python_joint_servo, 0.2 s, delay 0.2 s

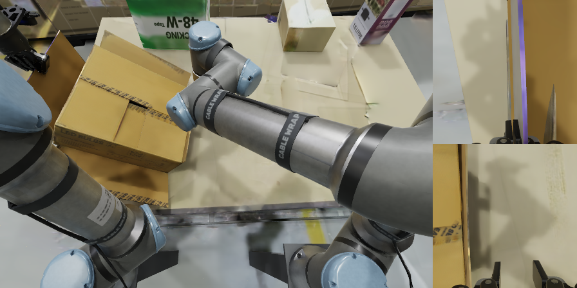R joints -44 -109 -100 -62 90 51, 498 23 265, 0 -1 -100, -8 -100 1, 36. L joints -53 -108 -86 -78 88 42, 567 557 363, 0 -4 -100, -9 -100 4, 5. Camera 64 -4 900, 44 0 -90, 1 -100 1
right.servo_j([-0.764, -1.900, -1.738, -1.080, 1.572, 0.888])
right.gripper.move(0.036)
left.servo_j([-0.925, -1.878, -1.496, -1.361, 1.544, 0.731])
left.gripper.move(0.005)

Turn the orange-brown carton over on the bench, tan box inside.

right.servo_j([-0.739, -1.949, -1.692, -1.074, 1.574, 0.912])
left.servo_j([-0.891, -1.932, -1.502, -1.325, 1.527, 0.766])
left.gripper.move(0.000)
